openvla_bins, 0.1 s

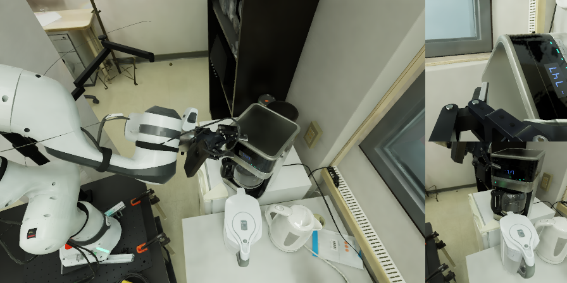R 88 18 706, 92 18 36, -39 59 70, 88. Camera 943, 0 -61 -80

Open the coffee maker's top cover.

128 128 128 128 128 128 255
